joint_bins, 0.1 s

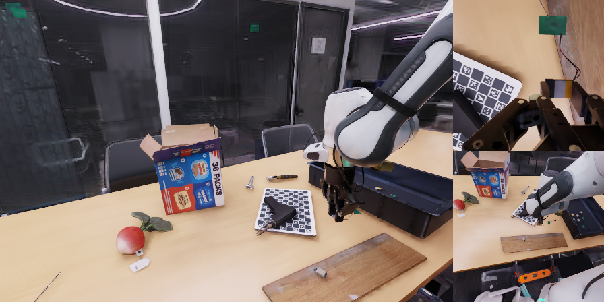R joints 2 -2 -7 -152 -11 150 -65, 422 -45 125, -1 -11 -99, -93 36 -3, 30. Camera 106 480 506, 83 -46 -32, -49 -87 -2

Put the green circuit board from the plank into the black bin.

126 131 125 133 126 126 124 0
